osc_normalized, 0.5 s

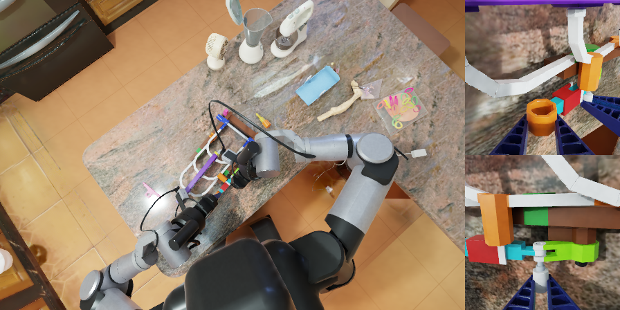R 264 -130 34, -3 37 -93, 40 -85 -35, 12. L 246 -35 44, 28 -57 -77, 33 -70 63, 26. Camera 223 -84 960, 15 -7 -99, -43 -90 0

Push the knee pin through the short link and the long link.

[0.016, 0.009, 0.005, 0.000, 0.000, 0.000, 1.00, -0.001, -0.002, -0.004, -0.005, -0.008, 0.013, 1.00]
